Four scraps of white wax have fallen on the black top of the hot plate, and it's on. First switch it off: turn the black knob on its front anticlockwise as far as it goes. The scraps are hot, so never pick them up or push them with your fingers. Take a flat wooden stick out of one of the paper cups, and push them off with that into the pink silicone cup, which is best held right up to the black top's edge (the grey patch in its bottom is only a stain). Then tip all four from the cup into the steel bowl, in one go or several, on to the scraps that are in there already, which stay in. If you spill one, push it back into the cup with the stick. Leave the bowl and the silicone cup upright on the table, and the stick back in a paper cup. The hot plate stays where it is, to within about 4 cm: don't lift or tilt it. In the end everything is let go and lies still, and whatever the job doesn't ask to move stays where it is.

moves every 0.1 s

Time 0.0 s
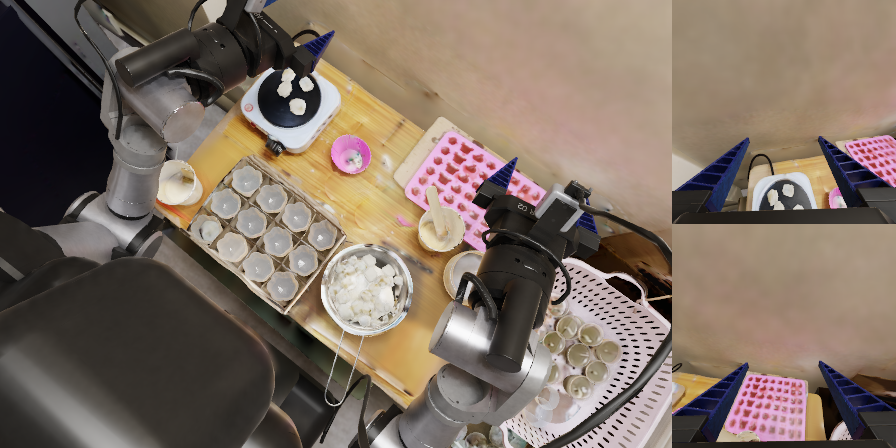C579 R575667300545530584588500453104e521686199 L489671366568531566570497429103e410689282

L496506494497499503460
L493512488495499506460
L491516481493499508469e486497508
L489521477491498510487e482496512
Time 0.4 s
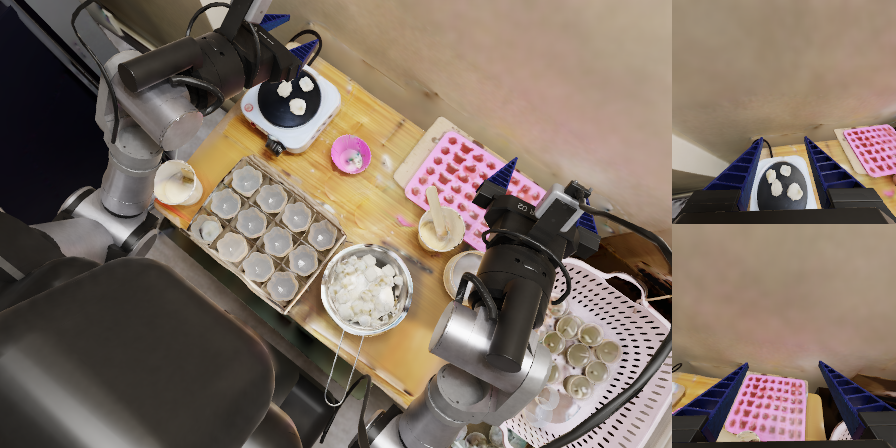C579 R575667300545530584588500453104e521686199 L485677361563544564572497431061e408688284

L491517481494498509500
L491516481494498508500
L488521477491498510500e492495511
L492516481493499508500e488493515
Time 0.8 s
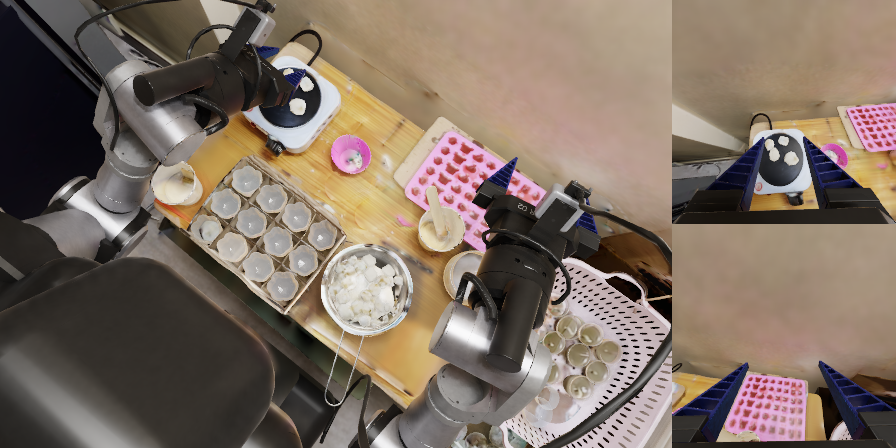C579 R575667300545530584588500453104e521686199 L480685353553559560575499434058e405687287

L492515482494499509500
L489520477491498510500
L492516481493499507500
L491516481493499508500e495494511
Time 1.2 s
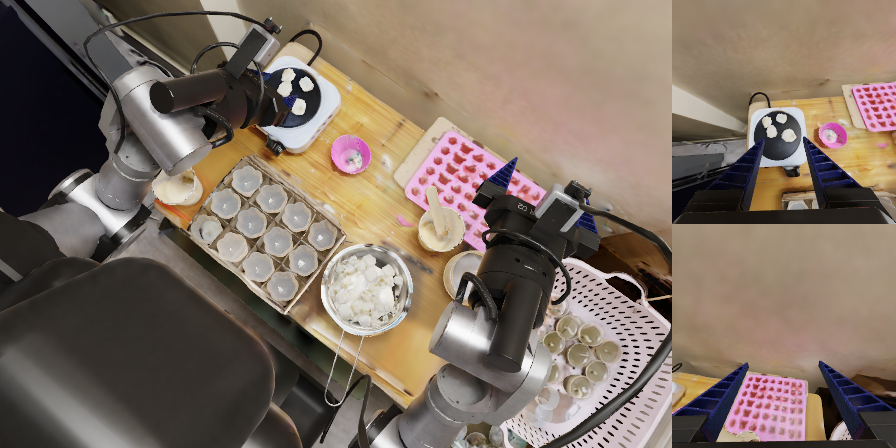C579 R575667300545530584588500453104e521686199 L476693344544572554577502436058e404685291

L488521477491498510500e479480533
L491516482494499509500
L490515486495499509500
L492515485494499507500
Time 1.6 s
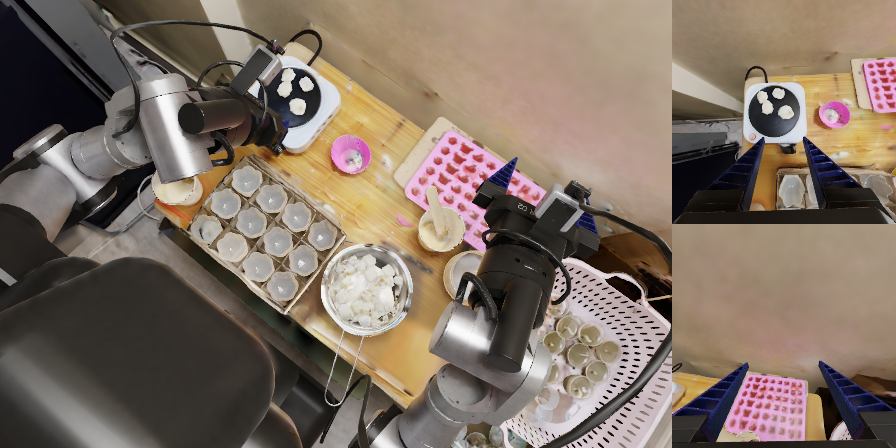C579 R575667300545530584588500453104e521686199 L472700337533582547579504438058e397675304

L492513488495500507500
L494511489496500506500e494480518
L495508493498499504500
L496507494498500503500
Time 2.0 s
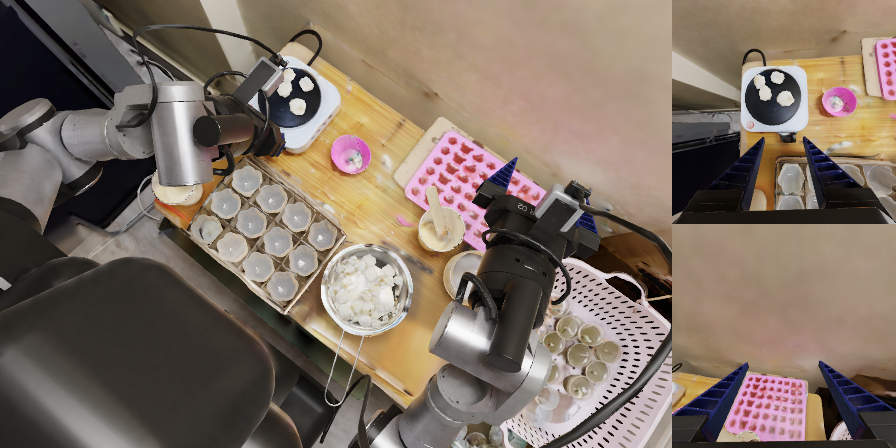C579 R575667300545530584588500453104e521686199 L469704333527586543579506439058e395668310

L496506494497500503500e498488510
L497505495497499503500e498484512
L497504497498500503500
L497505495498500503500
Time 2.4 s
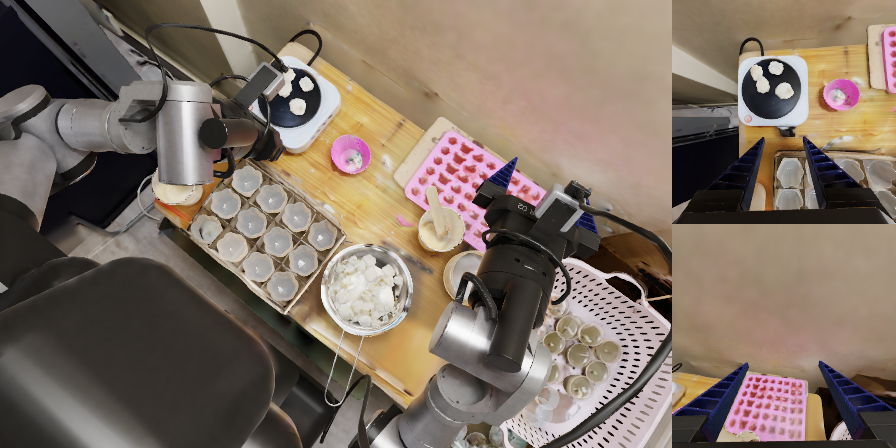C579 R575667300545530584588500453104e521686199 L468705331524589540579506439058e394665313

L497505495
L499504497e497488508
L499502499e497487509
hold
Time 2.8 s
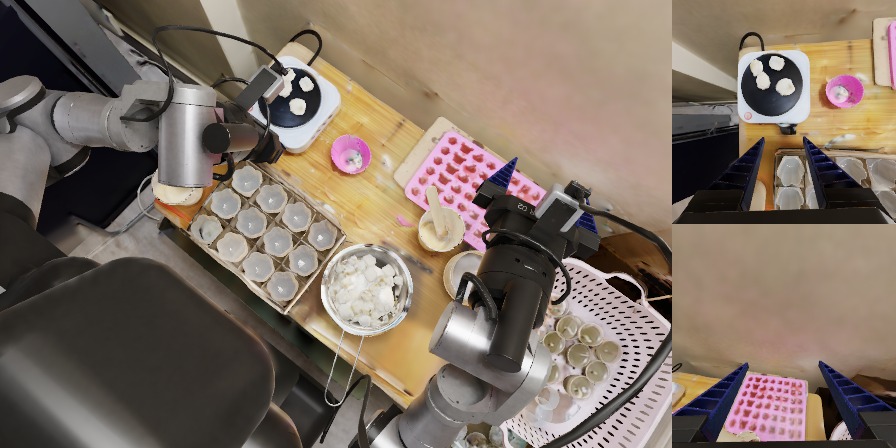C579 R575667300545530584588500453104e521686199 L467707330522589539579507439058e394662315

hold
hold
L501508498500500503500
L501515498501500505500
L500523497503499508500e515496505
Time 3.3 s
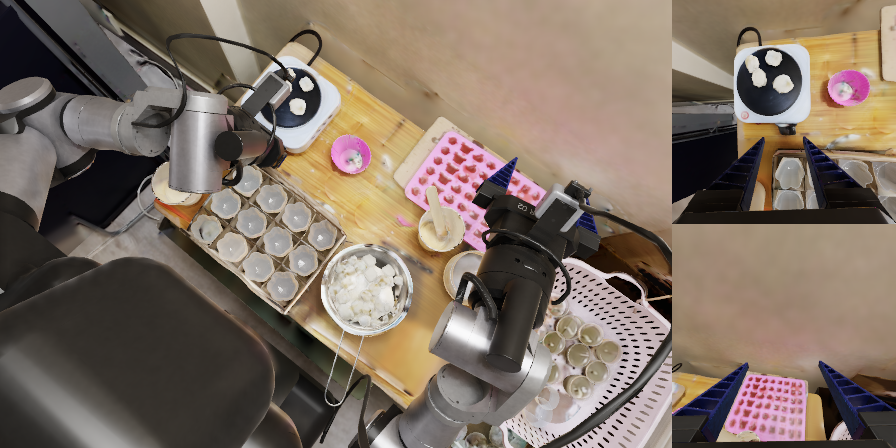C579 R575667300545530584588500453104e521686199 L467709329519590540579510439058e396663314

L500526497503499509500e518494507
L500521499503501508500
L500517501502500505500
L500515502501500504500e507493505
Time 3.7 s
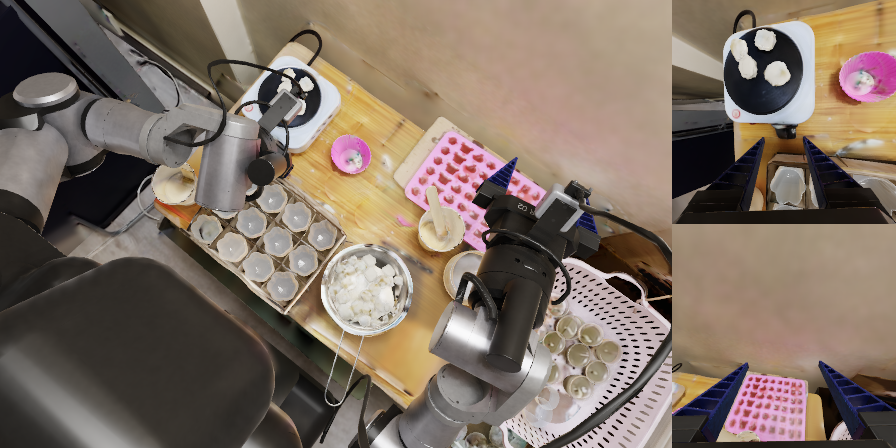C579 R575667300545530584588500453104e521686199 L468719328509590543577521440058e402662316

L500513502501500503500e507488508
L500509503
L500508502501500502500
L500505502
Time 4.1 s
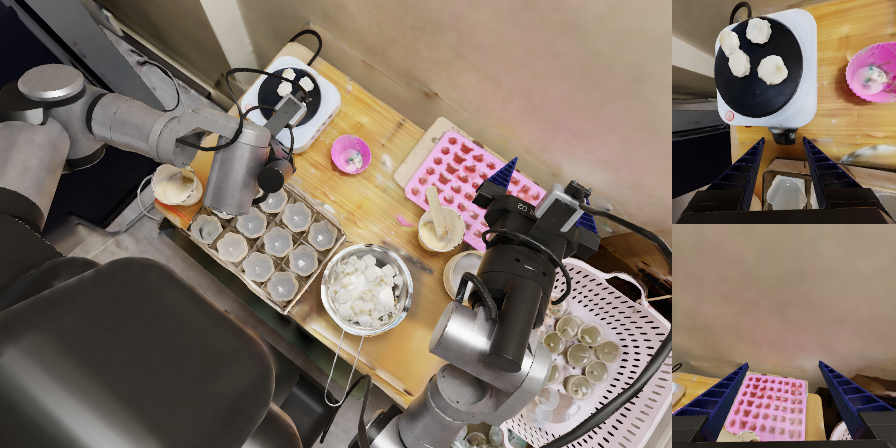C579 R575667300545530584588500453104e521686199 L468723329506589545577524441058e404659318

L500505502e503488507
L500506503e503485508
L499506505
L500506503
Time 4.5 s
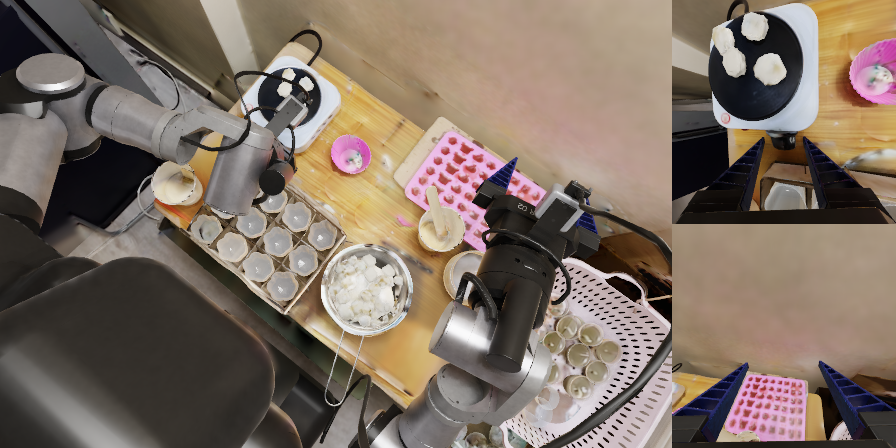C579 R575667300545530584588500453104e521686199 L468725330506589545577524441058e404656320

L499503502
Le501495503
Le502495503
hold
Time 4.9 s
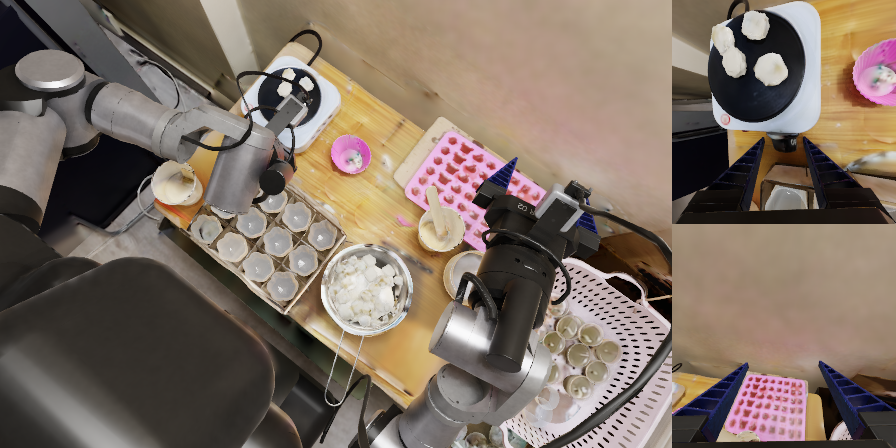C579 R575667300545530584588500453104e521686199 L468726330506589545577525441058e404655320

hold
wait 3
L501500501500500500495
L500500500500500500495
L499500500500500500492
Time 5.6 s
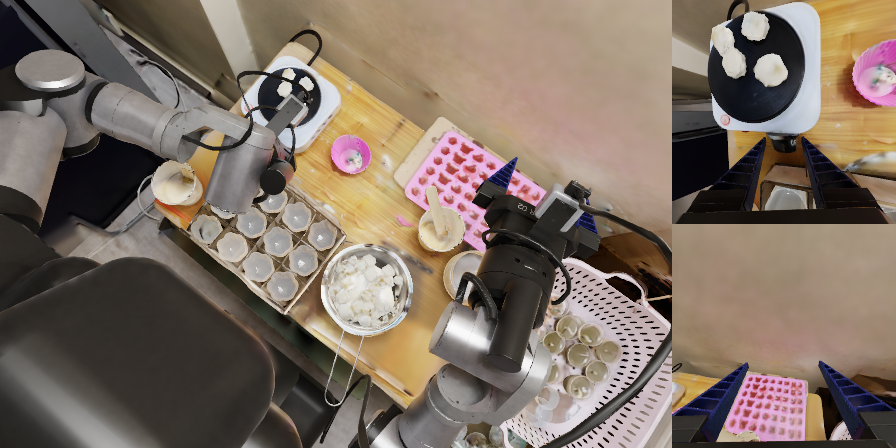C579 R575667300545530584588500453104e521686199 L468726331506589545577525441054e405655320

L500500500500500500492
L500501499500500500492
L500501499500500500492
L500500500500500500492
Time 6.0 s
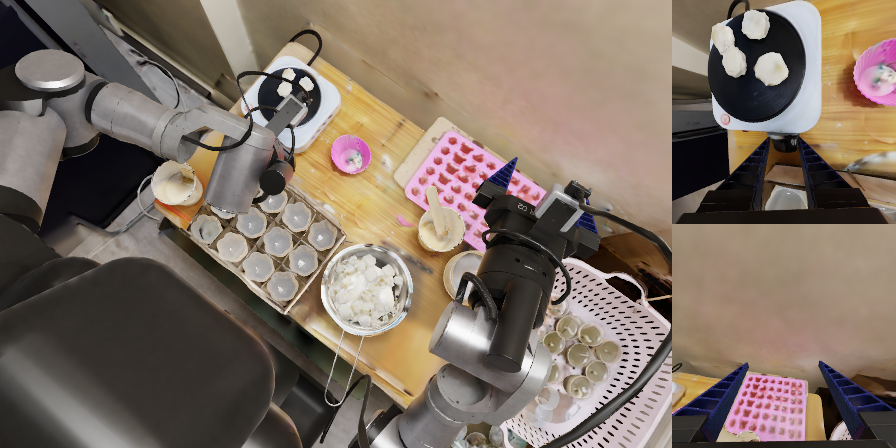C579 R575667300545530584588500453104e521686199 L468726331506589545577525441043e404655320

L500500500500500500492
L500500500500500500492
L500500500500500500495
L500500500500500500495
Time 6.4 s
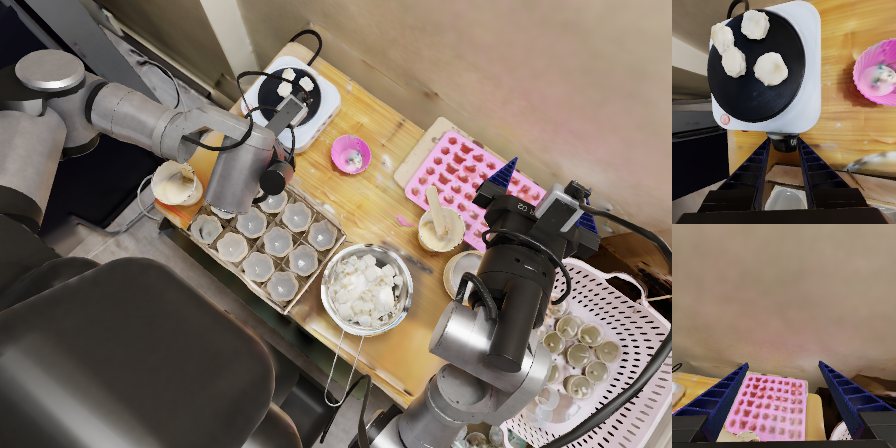C579 R575667300545530584588500453104e521686199 L468726330506589545577525441041e404655320

L501500500497500496506
L501500500494499493500
L501500500491499489500
L501501500490500486500
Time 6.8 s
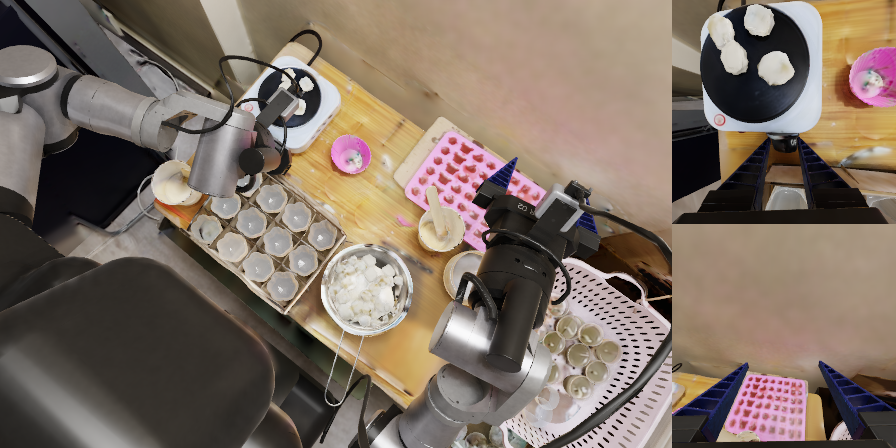C579 R575667300545530584588500453104e521686199 L468726330517592536579509440041e395652320

L501501499489500486500
L501500499489500486500
L501500500489500485500
L501500500489500485500
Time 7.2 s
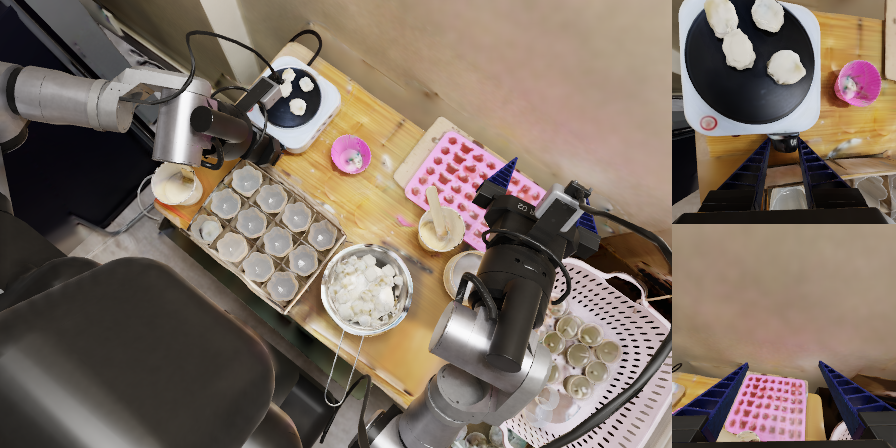C579 R575667300545530584588500453104e521686199 L469726330537591520578482440041e380647318

L501500500489499486500
L501500500489499486500
L501500500490499486500
L500500501490499486500
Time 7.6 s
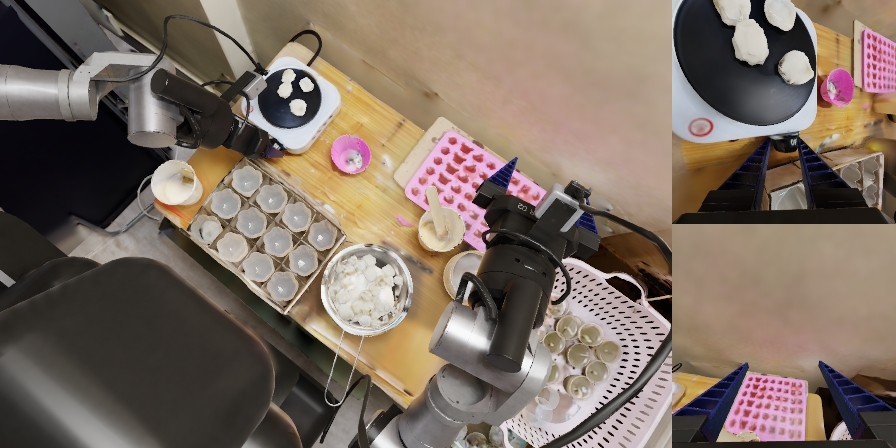C579 R575667300545530584588500453104e521686199 L469726329556583506571456445041e371644314

L500500501489499486500
L500500503489499486500
L500500503489499487500
L501500504489498487500
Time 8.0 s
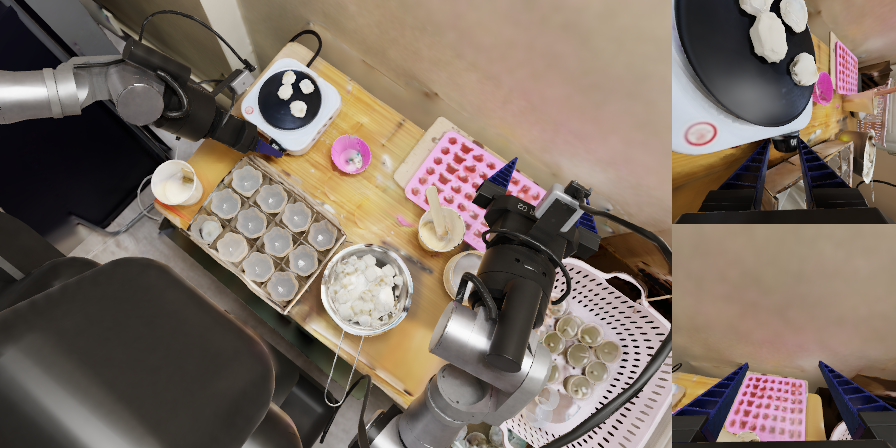C579 R575667300545530584588500453104e521686199 L470726328572569492559434454041e367647311

L501500504490498486500
L500500504489498486500
L499500504491498488500
L499500505493498491500
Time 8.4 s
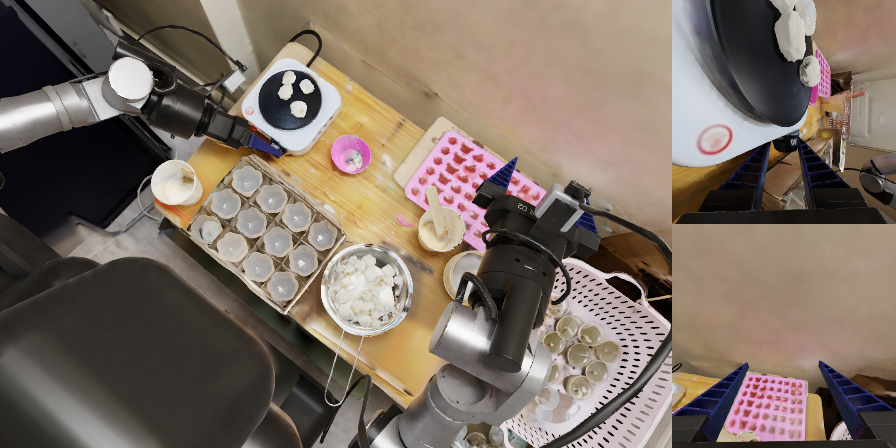C579 R575667300545530584588500453104e521686199 L470726328582554484546419464040e367658304

L499500505496498496500
L499500505
L499500504
L499500504
L499500504
L500500504
L500500504
L500500504
L500500503499499497500
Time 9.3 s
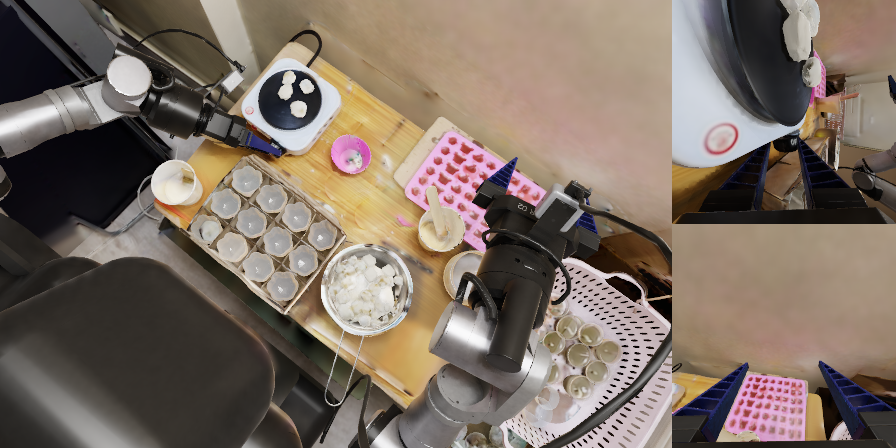C579 R575667300545530584588500453104e521686199 L470726327585550483543416467040e368660303

L500499502497499495500
L500499503496499494500
L500499503496499494500
L500499503497499497500
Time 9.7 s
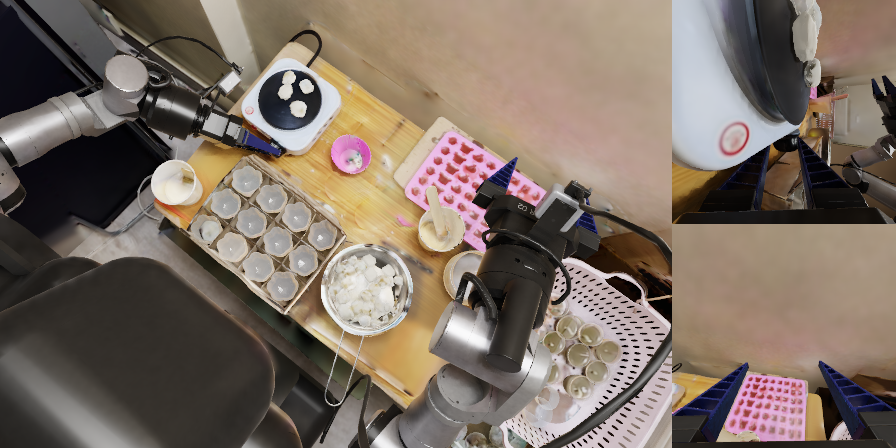C579 R575667300545530584588500453104e521686199 L470726327588542480536411472040e370665301

L500500500500500500500
L500500500500500500500
hold
hold
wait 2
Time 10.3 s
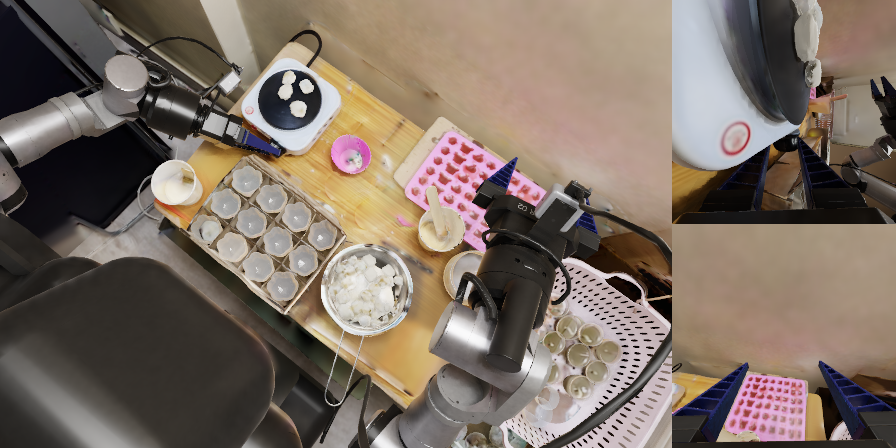C579 R575667300545530584588500453104e521686199 L470726327589542480536411473040e370665301

L500500500500500500514
L500500500500500500507
hold
hold
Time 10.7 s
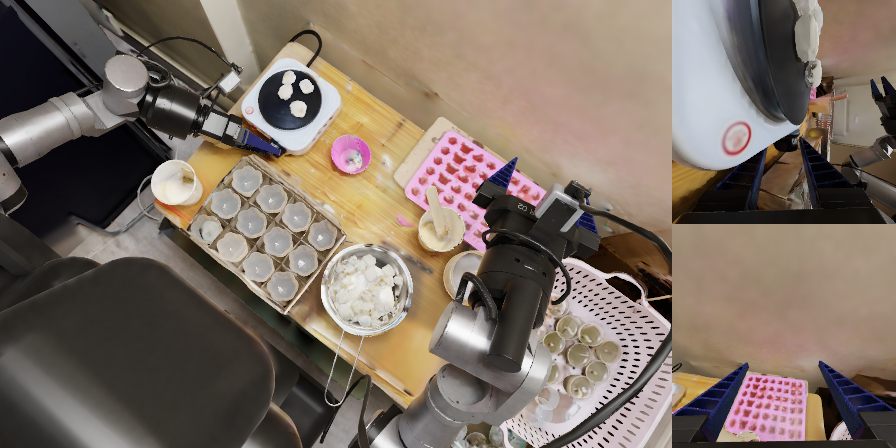C579 R575667300545530584588500453104e521686199 L470726327589542480536411473048e370665301

hold
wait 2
L493496502
L485492503
L481480504502501500500
